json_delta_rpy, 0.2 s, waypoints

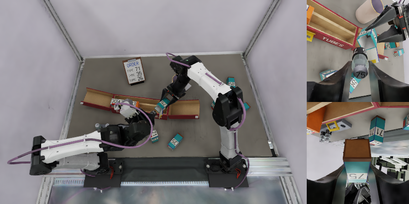R 276 -12 179, -27 45 -85, -68 -71 -16, 35. L 183 62 226, 88 -25 -40, 6 -79 61, 30. Camera -157 10 965, 49 4 -87, 0 -100 -5

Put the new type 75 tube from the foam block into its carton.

{"right": {"position": {"x": 1.6, "y": 1.5, "z": 2.5}, "rotation": {"roll": 0.8, "pitch": -0.8, "yaw": 0.0}, "grip": 0.26}, "left": {"position": {"x": 1.1, "y": 4.1, "z": 11.8}, "rotation": {"roll": -2.8, "pitch": -1.6, "yaw": 2.1}, "grip": 0.21}}
